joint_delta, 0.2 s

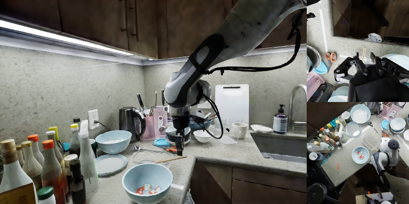R joints 15 23 -15 -114 9 136 -41, 609 8 112, -1 0 -100, -59 81 0, 46. Camera 174 473 432, 79 -59 -15, -60 -80 -5

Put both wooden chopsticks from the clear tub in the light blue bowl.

R497503501504505500494501
